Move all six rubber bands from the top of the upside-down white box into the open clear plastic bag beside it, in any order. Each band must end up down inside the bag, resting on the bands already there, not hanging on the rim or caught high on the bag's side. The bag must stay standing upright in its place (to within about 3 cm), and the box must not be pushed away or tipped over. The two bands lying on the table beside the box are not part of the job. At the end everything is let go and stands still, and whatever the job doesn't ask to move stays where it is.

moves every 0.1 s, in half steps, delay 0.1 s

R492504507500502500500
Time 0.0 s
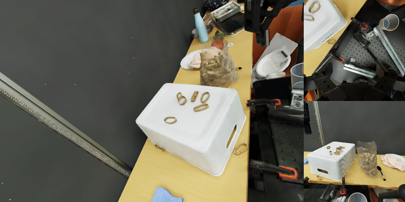C535 R551556331500600499598501521085

R467514527500510500500
R432530552500520500500
R397552574500530500500
R369574579501536497500
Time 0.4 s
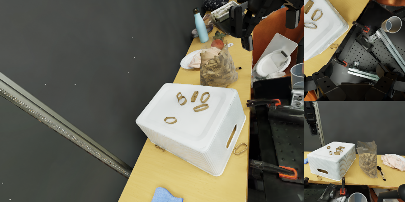C535 R541560339499600499599501511085

R355594574501540497500
R352608560499538498500
R365610545500534500500
R391598527500528500500
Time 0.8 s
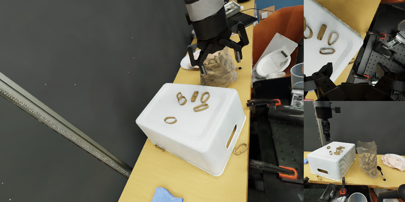C535 R515578351500600500599500487085

R428568513500520500500
R469534503500508500500
R491510499
hold
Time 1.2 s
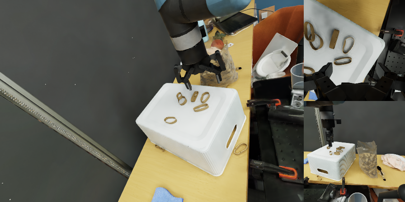C535 R506586353500600500598500479085

hold
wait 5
R497516510499512498500
R488550532499534498500
R480580552500554500500
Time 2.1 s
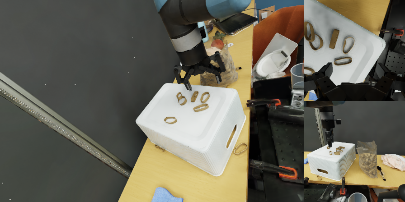C535 R505589354501600500596499472085

R484576550500552500500
R493542528500530500500
R500512511500510500500
R499498504
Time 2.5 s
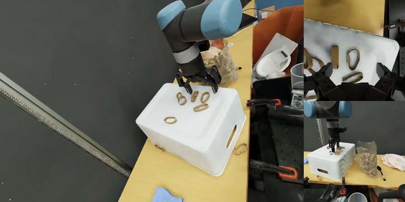C535 R503599360501600500587499451085

R501498504
R501498504
R501498504
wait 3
R501500502500500500460
R501504502500500500460
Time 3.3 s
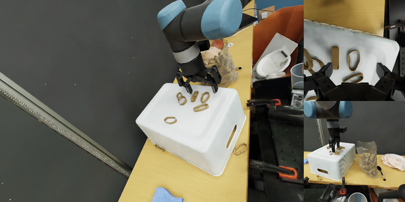C535 R503599360500600500587500451084

R500506500500500500460
R500508500500500500471
R500516500500500500487
R500522500500500500495
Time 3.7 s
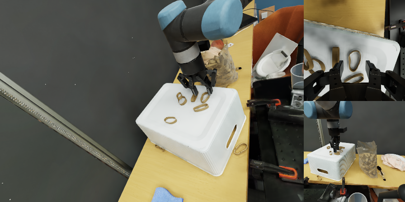C535 R503599361500600500587500451039

R501528497
R501526497
R501524497
R501520497
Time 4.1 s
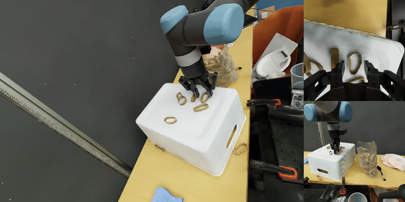C535 R503603361500600501587501451039

R503514497
R503510497
R501508497497500499494
R501506497497500499494
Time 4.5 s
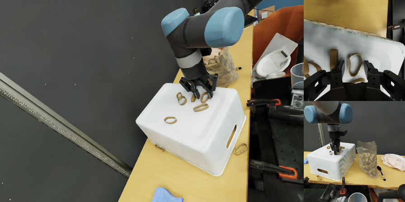C535 R503604361500600500587500451036

R501504497497500499483
R500500500500500500488
R500500500500500500489
hold
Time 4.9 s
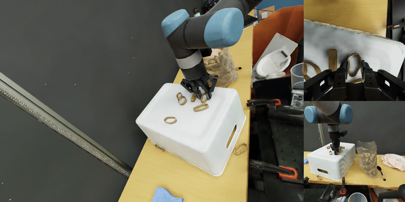C535 R503604361500600500587500451024

R500486500
R500474500
R500464500
R500468500
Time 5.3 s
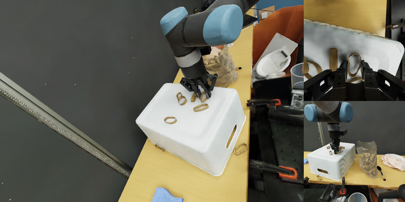C535 R503602360501600499587499451024

R498478501
R498488501
R499492503
R498494501
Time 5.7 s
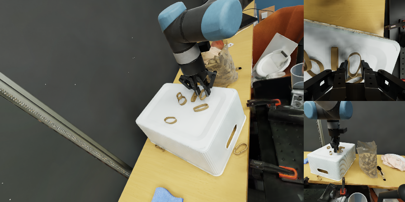C535 R503599361500600499587499451024

R498494501
R498496501
R498496501
hold
hold
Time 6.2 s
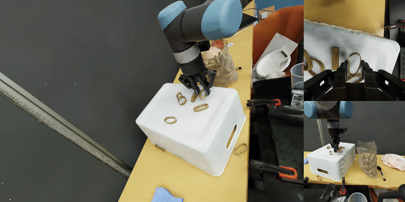C535 R503599361500600500587500451024

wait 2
R505484519
R517440570500496500500
R541384632500490500500
R573338671500486500500
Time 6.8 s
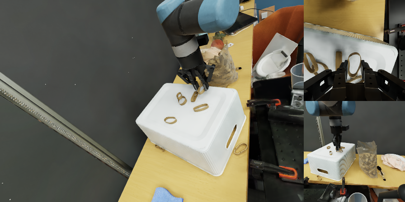C535 R506590371500600500588500453024

R598324671500486500500
R602338642500488500500
R578386591500492500500
R540446541
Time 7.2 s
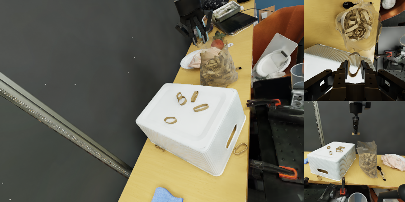C535 R522561397500600500592500461024

R512488510
hold
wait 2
R506524511
R516580532
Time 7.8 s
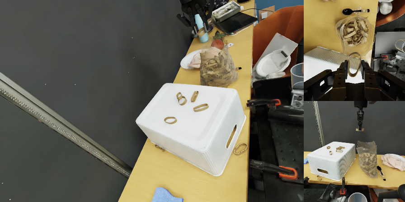C535 R523560399500600500592500461024

R531650557
R546694562500502500500
R550690550
R540638528
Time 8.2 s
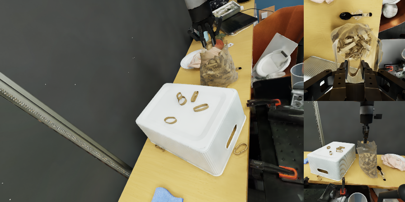C535 R530588409500600501592501460024

R521570511
R507524502
R502508499
R502508499
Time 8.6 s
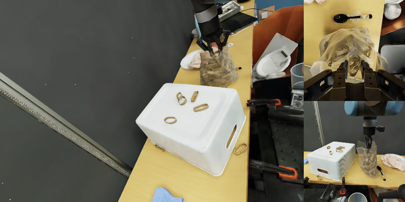C535 R533596410500600500592500460024

R500506500
hold
hold
hold
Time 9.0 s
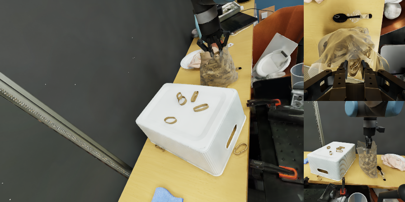C535 R533597410500600500592500460024

hold
R500498500500502500505
R500498500500502500505
R500498500500500500505
hold
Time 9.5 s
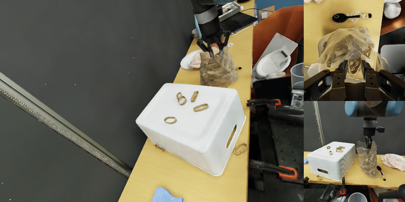C535 R533597410500600500591500459029

hold
hold
hold
hold
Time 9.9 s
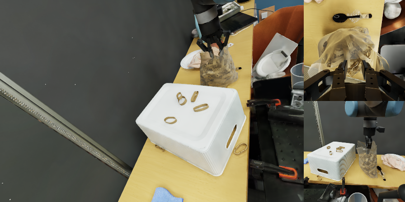C535 R533597410500600500592500460029

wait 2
R487462488
R458382456
R438308418
R445316413
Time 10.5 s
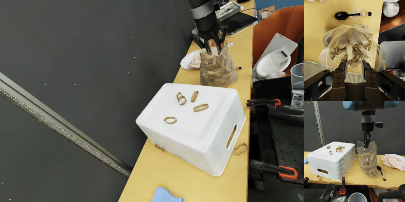C535 R527580404500600499591500460029

R473396448
R492468484
R497498499
hold
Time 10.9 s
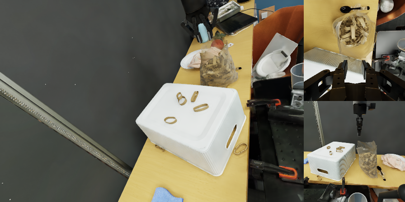C535 R524568397500600500592500460029

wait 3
R483514489500502500500
R444552463500508500500
R398602424500514500500
R369644386500516500500
R369654362499518498500
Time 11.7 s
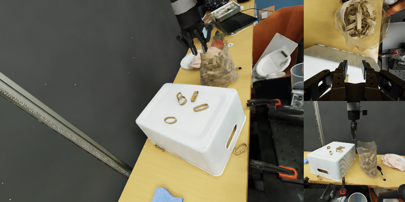C535 R509581386500600501589501454029

R393638364497516499500
R432596401497512499500
R472550451
R493518486
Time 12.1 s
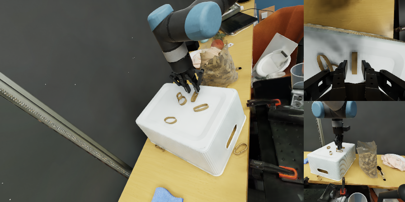C535 R494599367500600500585500447029

R501508497
R502508499
R502508499
R500506500
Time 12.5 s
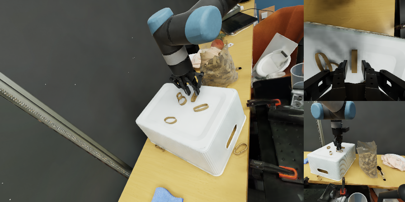C535 R494600367500600500585500447029

hold
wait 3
R500508500
R500518500
R500524500
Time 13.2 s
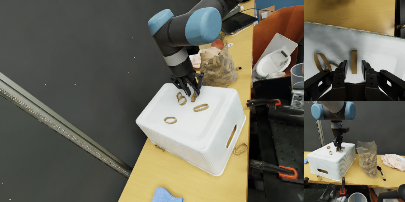C535 R494602367500600500585500447029

R500522500
R500514500
R500506500
hold
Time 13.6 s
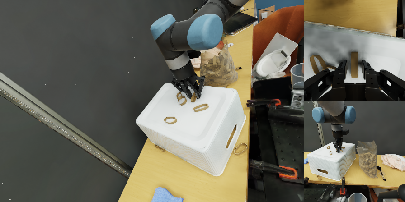C535 R494605367500600500585500447029

R500500500500500500491
R500500500500500500491
R500500500500500500479
R500498500500500500487
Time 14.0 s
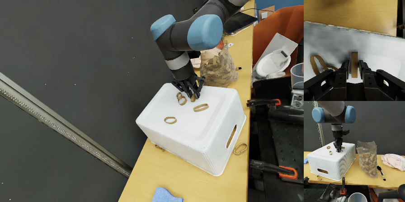C535 R494605367500600500585500447019

R500498500500500500488
hold
R500486500
R500474500
